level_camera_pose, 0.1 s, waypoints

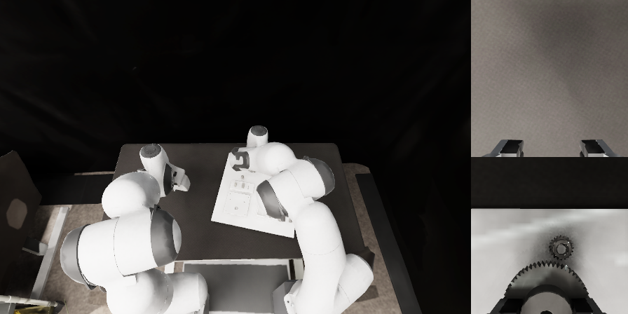R 98 1147 682, -2 100 0, 98 2 -21, 33. L -278 1020 495, 0 100 0, 98 0 -21, 39. Camera 1200, 1 84 54, 100 -1 0
R525787420498600500598502479033 L430755374500600500598500479039

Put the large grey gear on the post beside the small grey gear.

R525787421500600500598499479000 L430755374500600500598500479040
